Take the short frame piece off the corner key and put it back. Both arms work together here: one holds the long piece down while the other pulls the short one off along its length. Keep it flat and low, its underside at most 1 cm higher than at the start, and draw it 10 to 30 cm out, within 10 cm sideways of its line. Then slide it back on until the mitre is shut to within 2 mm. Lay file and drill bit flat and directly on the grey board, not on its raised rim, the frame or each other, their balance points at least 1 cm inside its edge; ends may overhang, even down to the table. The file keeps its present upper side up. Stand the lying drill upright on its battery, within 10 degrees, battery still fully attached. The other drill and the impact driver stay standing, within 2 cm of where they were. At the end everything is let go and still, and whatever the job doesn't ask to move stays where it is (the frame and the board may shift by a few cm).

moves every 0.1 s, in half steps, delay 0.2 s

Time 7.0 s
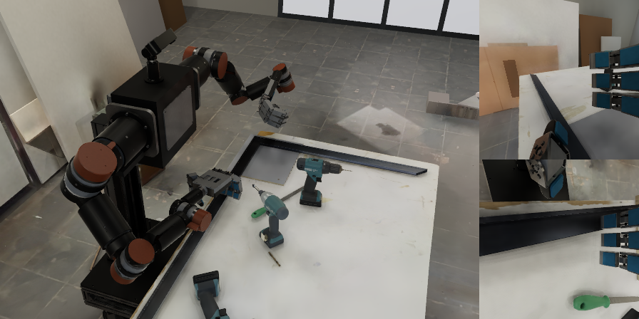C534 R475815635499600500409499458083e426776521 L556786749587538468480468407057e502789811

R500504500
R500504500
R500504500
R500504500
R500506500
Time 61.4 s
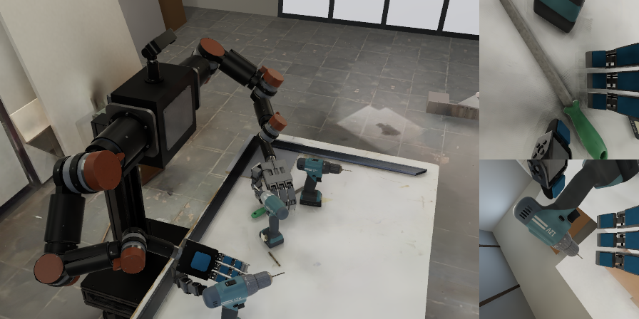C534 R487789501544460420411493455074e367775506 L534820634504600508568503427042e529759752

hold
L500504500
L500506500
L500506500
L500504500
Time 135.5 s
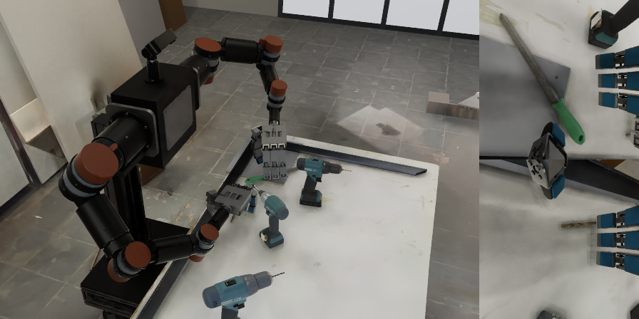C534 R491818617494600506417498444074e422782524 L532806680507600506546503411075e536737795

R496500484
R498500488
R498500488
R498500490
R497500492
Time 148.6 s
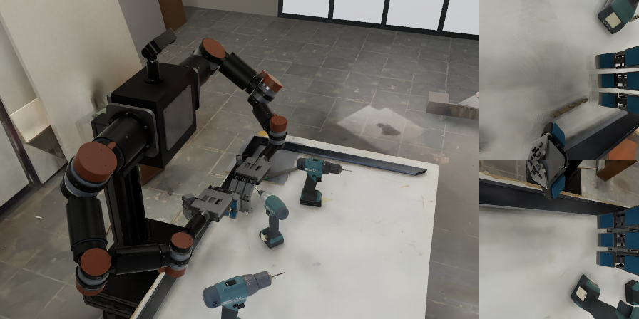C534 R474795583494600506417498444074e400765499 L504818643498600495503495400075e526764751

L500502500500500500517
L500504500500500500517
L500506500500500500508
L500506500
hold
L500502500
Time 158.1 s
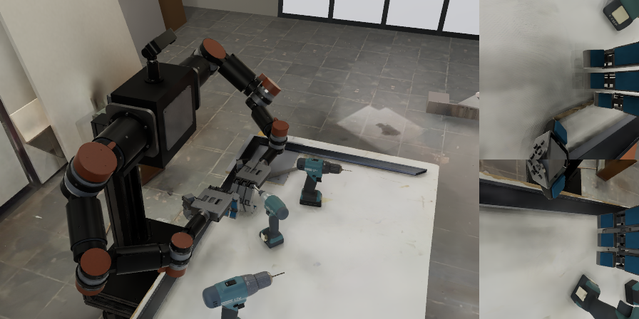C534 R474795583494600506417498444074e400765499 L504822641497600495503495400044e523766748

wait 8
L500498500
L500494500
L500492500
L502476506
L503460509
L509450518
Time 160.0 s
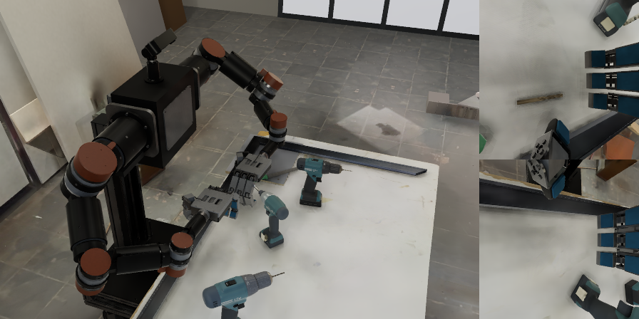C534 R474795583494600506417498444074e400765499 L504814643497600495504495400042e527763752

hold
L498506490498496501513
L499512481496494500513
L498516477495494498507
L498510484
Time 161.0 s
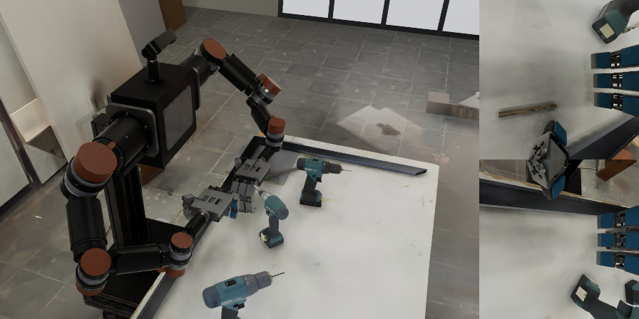C534 R474795583494600506417498444074e400765499 L505818637500599490510490401061e524767750

L502510499
L506508498
L509504497
L509502497
L513500495
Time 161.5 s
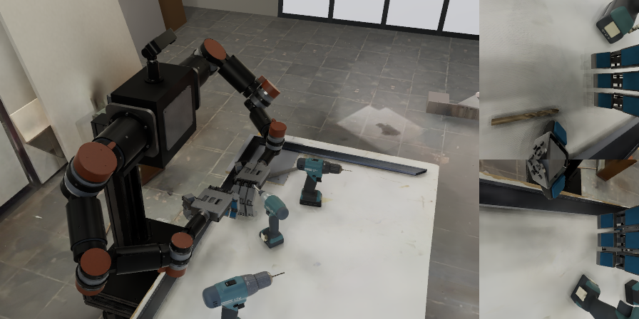C534 R474795583494600506417498444074e400765499 L505821636500599489511489401062e522769748

L517500494
L517498494
L517498494
L517500494
L514498493
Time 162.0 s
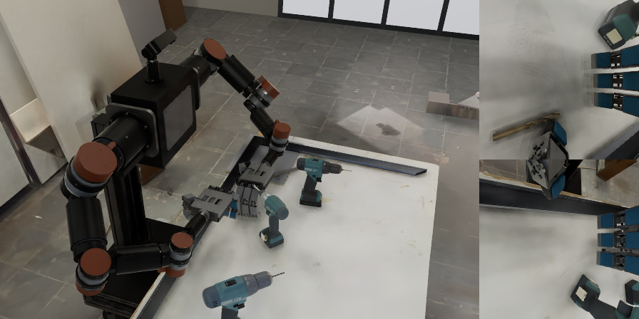C534 R474795583494600506417498444074e400765499 L509821635500599489511489401062e521767744

L509498495
hold
L496496501
L492490503
L492484503
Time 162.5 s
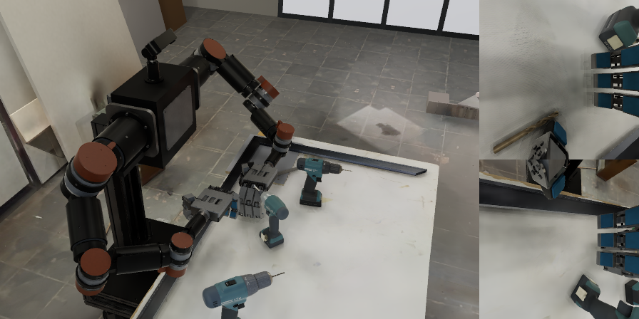C534 R474795583494600506417498444074e400765499 L512821634500599489511489401062e521766741

L494480502
L502488512501500497510
L510496522500500496510
L513498525501502497505
L515498524501502497500
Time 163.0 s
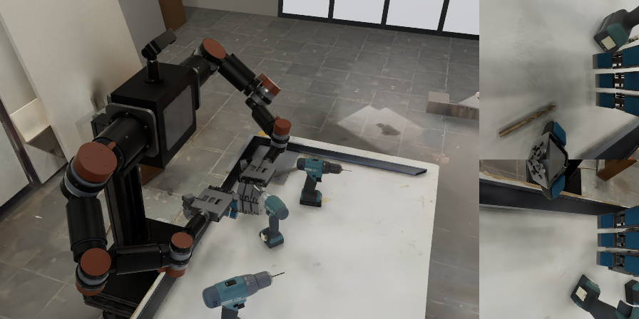C534 R474795583494600506417498444074e400765499 L511818636501599489511489401069e523765746

L515496522
L512498521501500497500
L511500519
L510498516501502497511
L507498514501502497511
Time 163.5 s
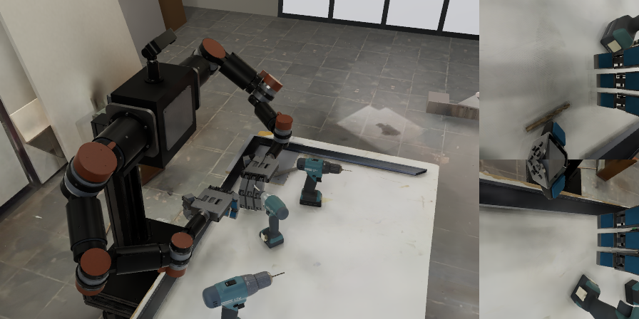C534 R474795583494600506417498444074e400765499 L514817642503599490510490401070e526765752

L507498514502500499506e503506514
L507500512
L506500511
L505498509501500497500
L505498509
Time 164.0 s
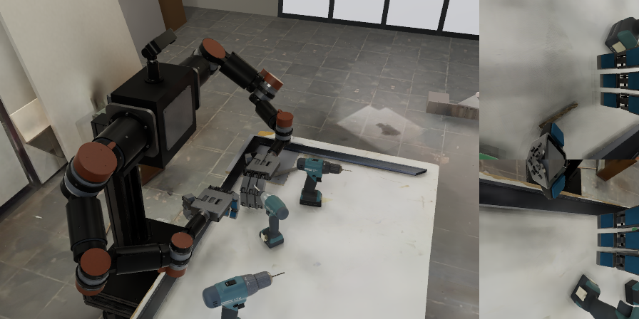C534 R474795583494600506417498444074e400765499 L516817646504600491509491401080e527765755

L505498509
L505500507
L504500505
L502498506
L502498506
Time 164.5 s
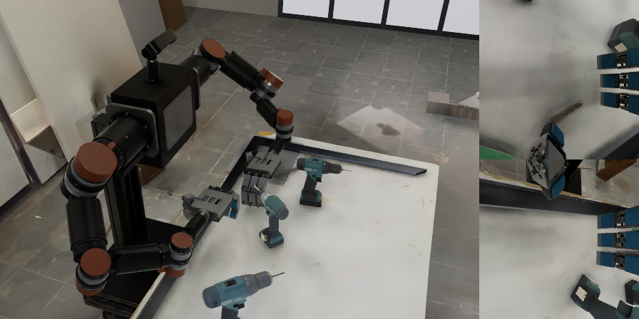C534 R474795583494600506417498444074e400765499 L518817648505600492509492401080e528764758

L504500505501502497500
L503500503
L501500504
L501500504
L501500504
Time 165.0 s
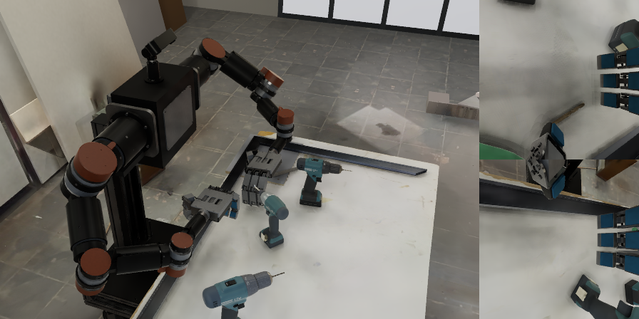C534 R474795583494600506417498444074e400765499 L518816649506600492508492401080e529763758

L502498506
L502498506
L503500503e497508503
L503500503e497510503
L501500504
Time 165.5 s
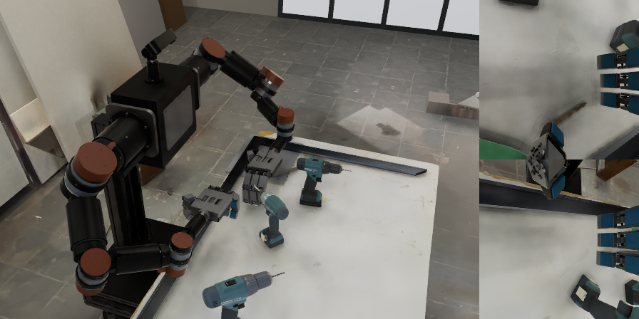C534 R474795583494600506417498444074e400765499 L519816650506600492508492401080e529764759

L501500504
hold
hold
hold
hold
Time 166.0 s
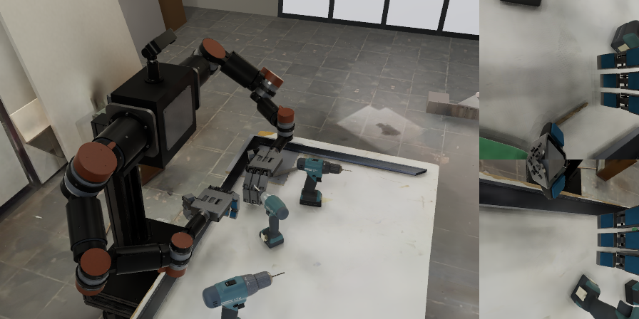C534 R474795583494600506417498444074e400765499 L519816651506600492508492401080e529765760

hold
L500502500
L500504500
L500506500
L502506499
L503506501
L501504502
hold
L500504500
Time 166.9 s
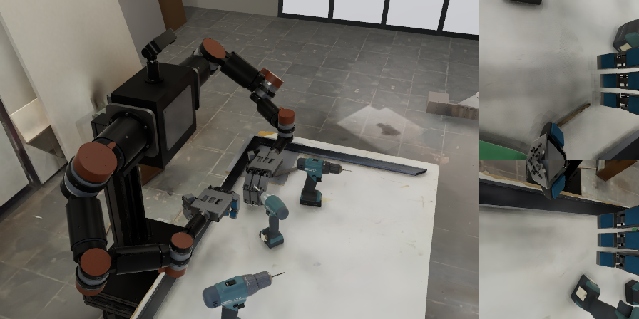C534 R474795583494600506417498444074e400765499 L520818651506600492508492401080e528765760

L500506500
L500506500
L500506500
L500504500
L500504500
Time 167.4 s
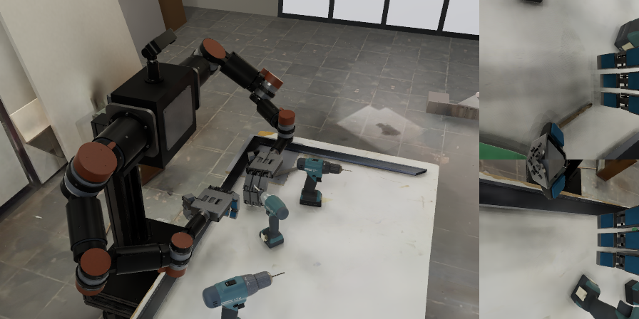C534 R474795583494600506417498444074e400765499 L520819651506600492508492401080e528766759

hold
L499504498
L499506498
L500506500
L500504500
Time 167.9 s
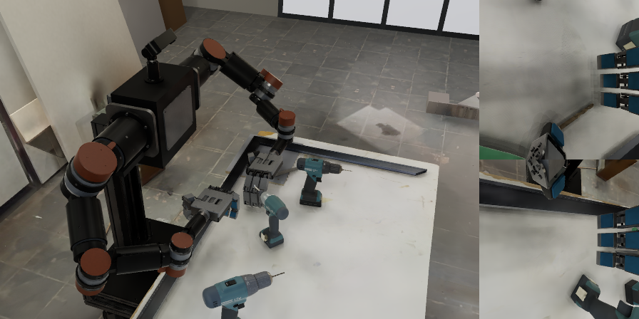C534 R474795583494600506417498444074e400765499 L520820651506600492508492401080e528766759

hold
L499504498
L499504498
L499504498
L500504500
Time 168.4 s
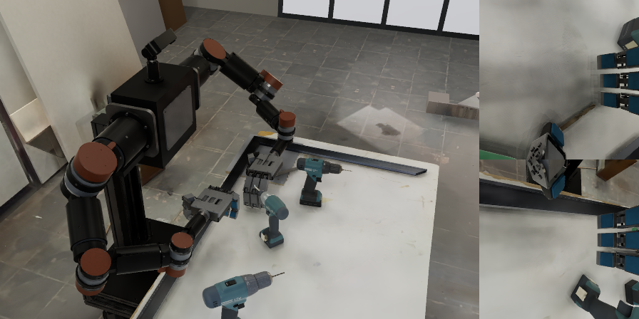C534 R474795583494600506417498444074e400765499 L520821651506600492508492401080e527767758

L500504500
hold
L500504500
L500506500
L500500500
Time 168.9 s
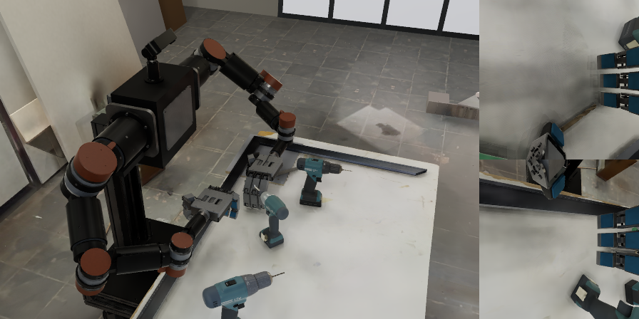C534 R474795583494600506417498444074e400765499 L520821651506600492508492401080e527767758

hold
hold
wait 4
L500500500499500498493
L500500500499500498493
hold
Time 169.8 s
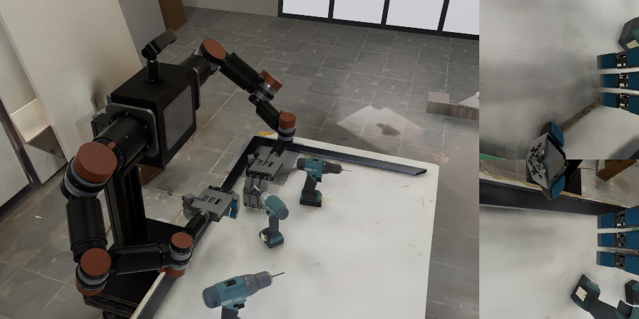C534 R474795583494600506417498444074e400765499 L520821651506599492508492401080e527767758

hold
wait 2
L500504500
L500504500
hold
hold
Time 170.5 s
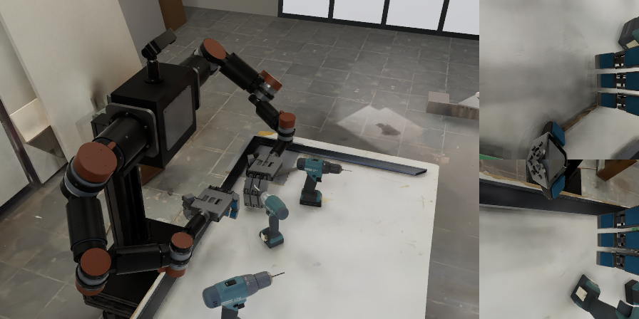C534 R474795583494600506417498444074e400765499 L520822651507599492508491401073e527767758

hold
hold
hold
hold
hold
L500500500
hold
L501498502
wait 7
L502502499
L502502499500500500496
hold
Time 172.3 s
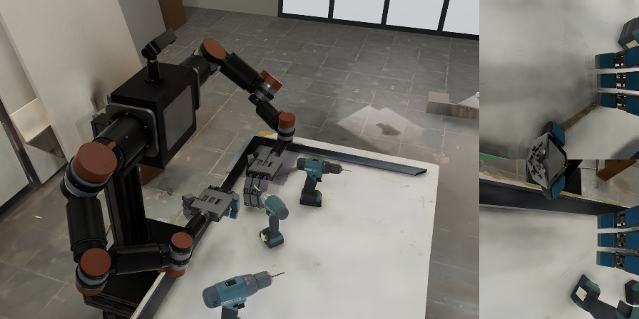C534 R474795583494600506417498444074e400765499 L520822651507599492508491401073e527767758

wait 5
L500502500
hold
hold
hold
hold
L500502500500500500494
L500502500500500500494
hold
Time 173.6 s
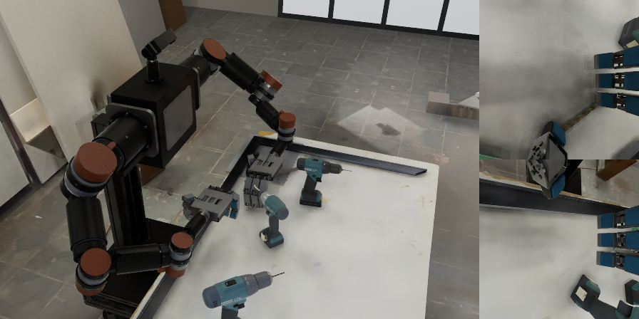C534 R474795583494600506417498444074e400765499 L520822651507599492508491401068e527767758

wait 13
L500500500
hold
L500498500
L501498502
hold
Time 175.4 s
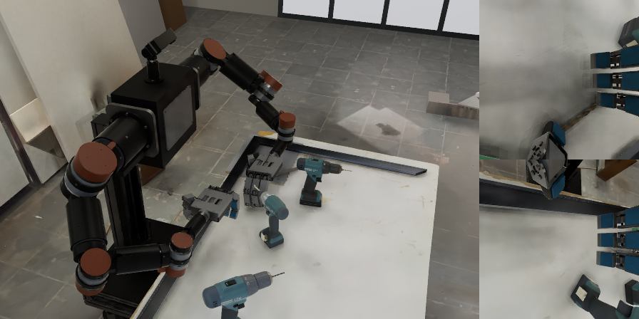C534 R474795583494600506417498444074e400765499 L520822651507599492508491401064e527767758

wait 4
L500498500
L500496500
L500496500
L500494500
hold
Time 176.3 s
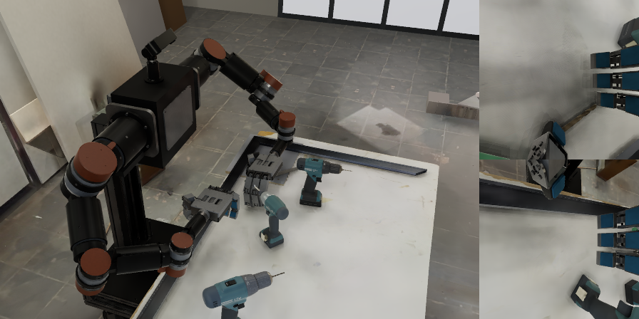C534 R474795583494600506417498444074e400765499 L520821651507599492508491401064e527767759

hold
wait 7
L504466516
L507430531
L510454533499498498500
L508486529
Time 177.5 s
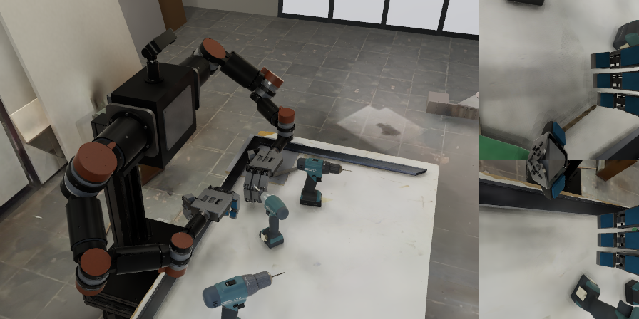C534 R474795583494600506417498444074e400765499 L520815653506599492508492401064e529765762

L506496528500496500500
L506494528
L504496528
L505496526500498500500
L504496518
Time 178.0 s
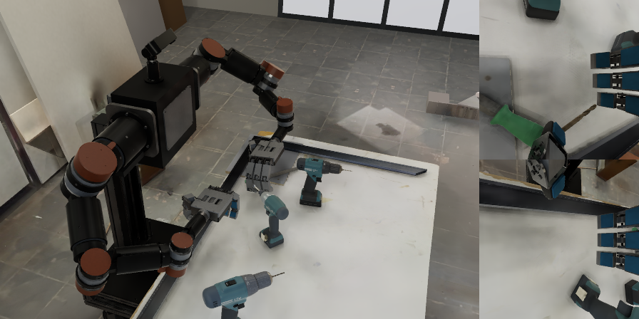C534 R474795583494600506417498444074e400765499 L522810661507599492510491401064e532761773

L502500518
L503500525500496500500
L504500528
L506502528e494508530
L506502528500498500500e493508528
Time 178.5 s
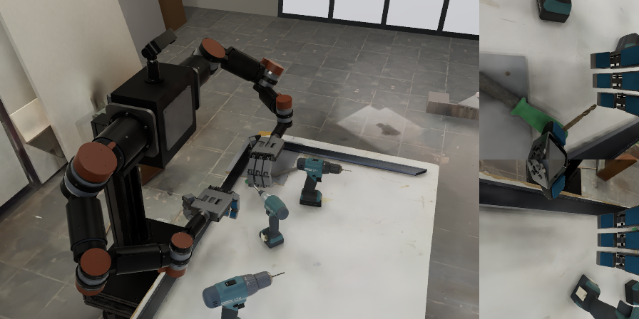C534 R474795583494600506417498444074e400765499 L523809666507599492512491401064e532760779

L506500528
L505500524500496500500
L505500524
L503502526
L506500528500496500500
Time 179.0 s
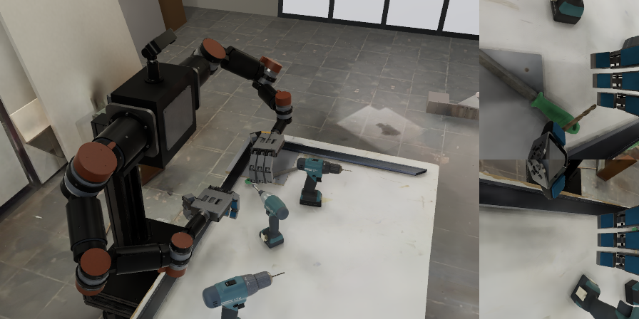C534 R474795583494600506417498444074e400765499 L524810674507599492515491402064e531761787

L506500528
L504502528
L504500528500496500500
L505500524
L505502524
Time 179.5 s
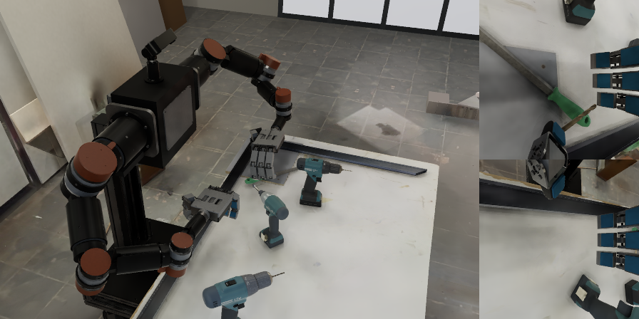C534 R474795583494600506417498444074e400765499 L525810681507599492517491402064e530760794

L505502526500496500500
L506502528
L506504528502498499500
L508504527502496499500
L506502528
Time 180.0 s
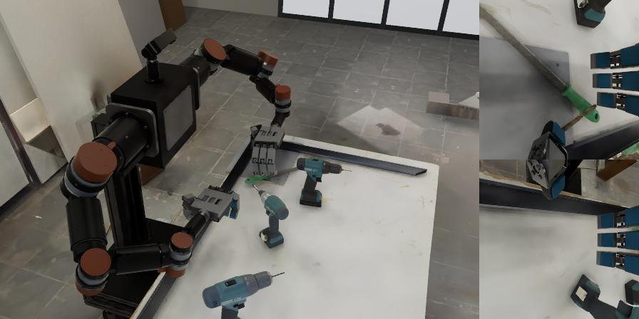C534 R474795583494600506417498444074e400765499 L526810688508599493520491402064e528759801

L505502524500498500500
L506502523500496500500
L507504525
L506506528500496500500
L506504528
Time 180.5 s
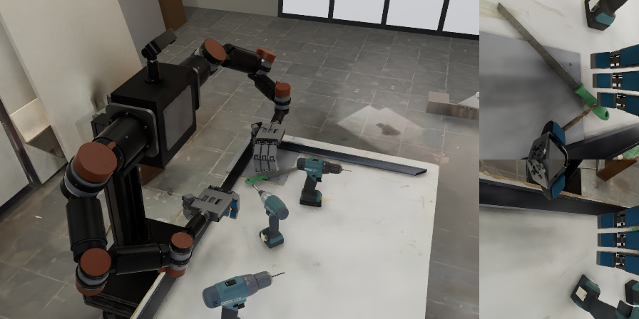C534 R474795583494600506417498444074e400765499 L528811695508599493523492403064e526757807

L506504528500496500500
L508504527
L505504519500496500500
L507506519
L506508523e499486513
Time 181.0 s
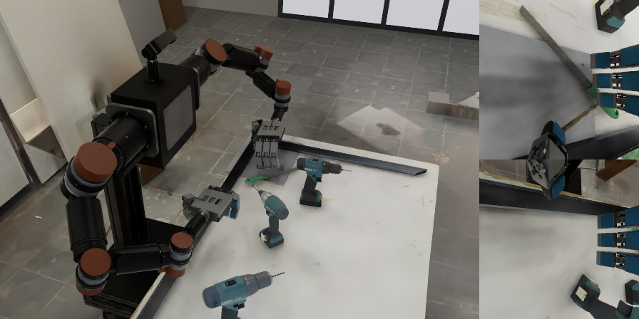C534 R474795583494600506417498444074e400765499 L529812702508599493526491404064e523756813

L507508525500496500500e497484514
L507508525
L506508523
L506506517500498500500
L506506515
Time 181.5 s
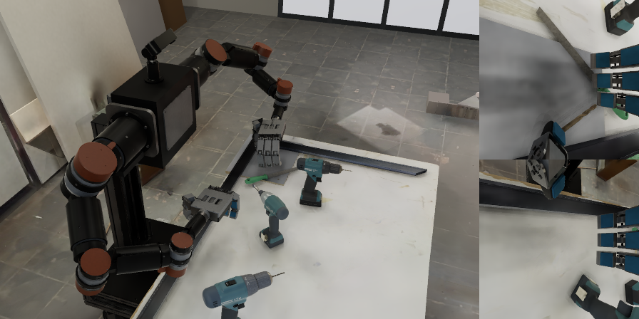C534 R474795583494600506417498445074e400765499 L531814708509599493528491404064e522754817

L506508515
L505508513500498500500
L504506511
L504506511
L503506509
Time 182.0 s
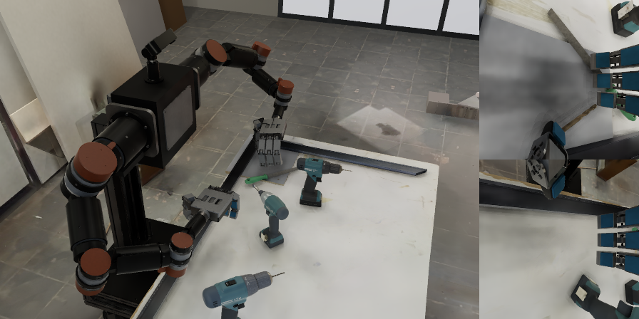C534 R474795583494600506417498444074e400765499 L532815712509599494530491405064e520754819

L503504509500498500500
L503504508
L502504506
L502504506
L502504506
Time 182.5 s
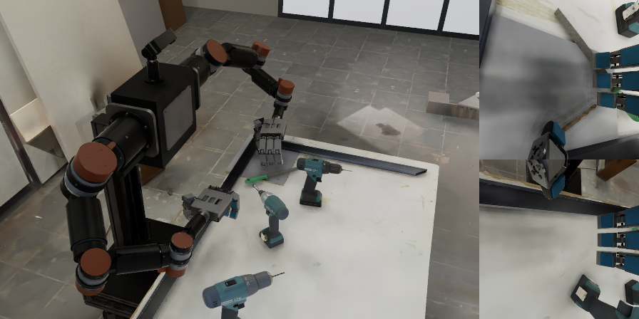C534 R474795583494600506417498444074e400765499 L533817714509599494530491405064e519754820

L501504504
L501504504
L501504504
L501504504
L501504504
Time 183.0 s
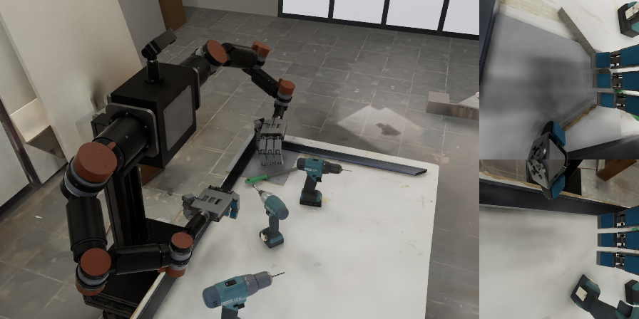C534 R474795583494600506417498444074e400765499 L533818716509599494530491405064e519754820

L503504503
L503502503
hold
L501504502
L501504502
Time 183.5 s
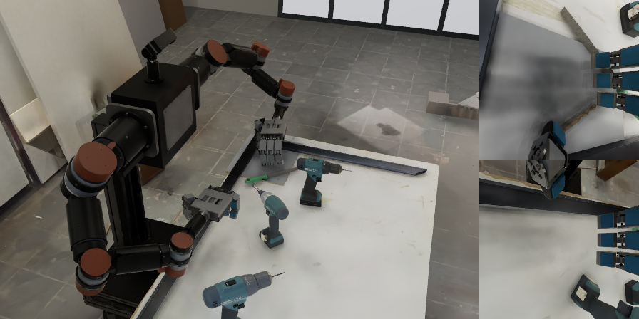C534 R474795583494600506417498445074e400765499 L534818716509599494530491405064e519755820

L500504500
L500504500
L500504500
L500504500
hold
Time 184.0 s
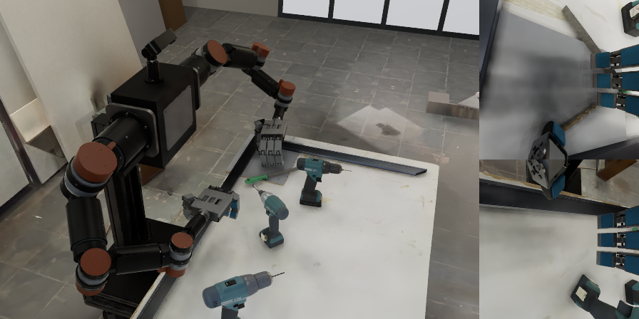C534 R474795583494600506417498444074e400765499 L534819717509599494530491405064e519755820

hold
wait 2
L500500500500500500506
L500500500500500500507
hold
hold
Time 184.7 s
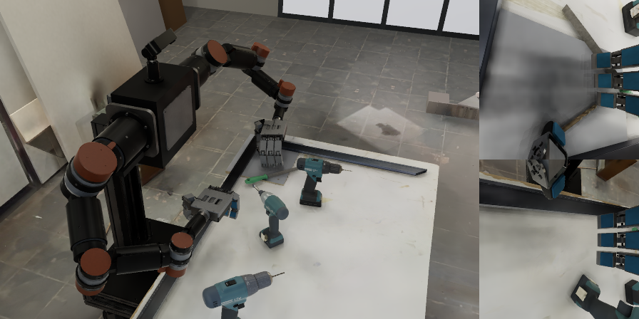C534 R474795583494600506417498444074e400765499 L534820717509599494530491405067e519755820

hold
hold
L500500500500500500508
L500500500500500500508
hold
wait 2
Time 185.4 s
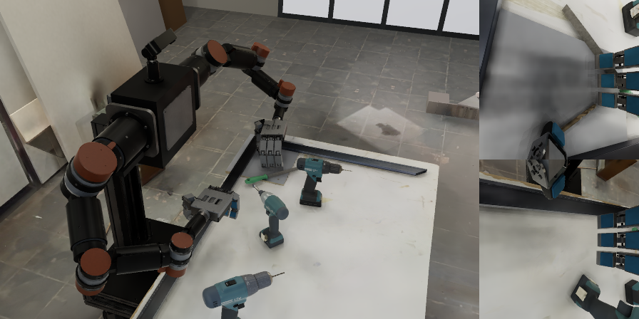C534 R474795583494600506417498444075e400765499 L534820717509599494530491405074e519755820

hold
L500500500500500500509
L500498500500500500509
L500490500500500500509
L500482500500500500506
L500448500
L501418502
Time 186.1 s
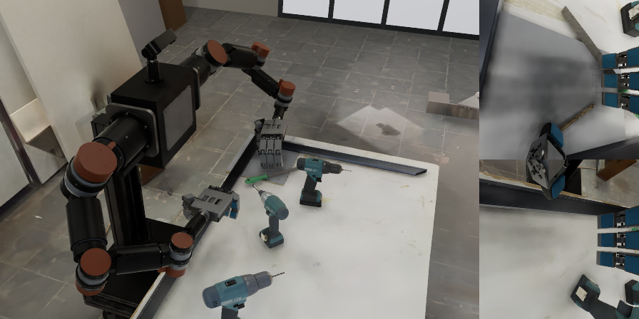C534 R474795583494600506417498444075e400765499 L534818717509599494530491405084e519754820

L503404501
L503396501
L503440501
L504486500
hold
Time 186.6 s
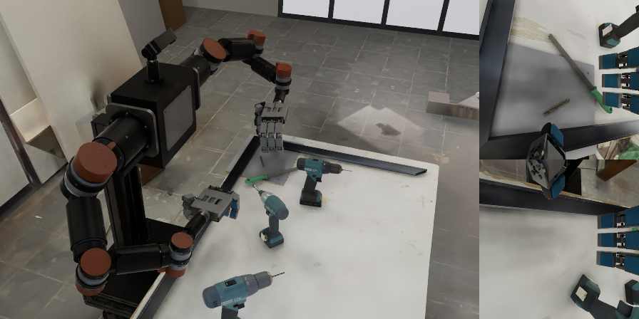C534 R474795583494600506417498444075e400765499 L534797717508599494530491405085e519743825

hold
hold
hold
hold
hold
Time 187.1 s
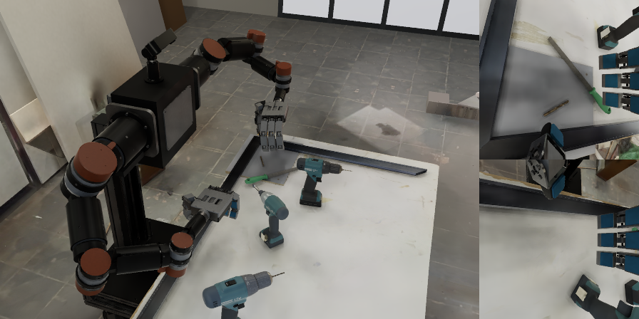C534 R474795583494600506417498444075e400765499 L534796717509599494530491405085e518742825

hold
hold
hold
hold
hold
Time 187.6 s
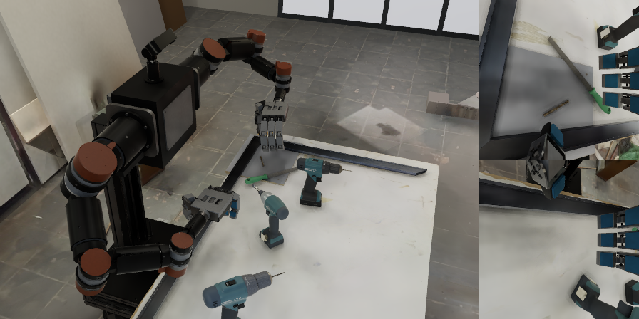C534 R474795583494600506417498444075e400765499 L534796717509599494530491405085e518742825

hold
hold
hold
hold
hold
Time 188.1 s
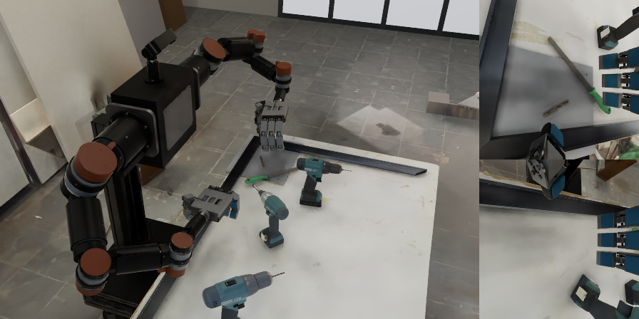C534 R474795583494600506417498444075e400765499 L534796717509599494530491405085e518742825

done
